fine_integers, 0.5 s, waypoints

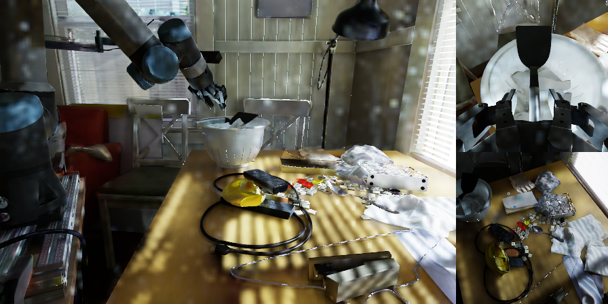R 518 217 226, 57 40 -71, 53 -84 -5, 42. Camera 165 -668 322, 40 88 -27, 91 -41 0
51770,21659,22608,-25965,-7215,-10365,4241

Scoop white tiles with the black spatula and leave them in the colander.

done
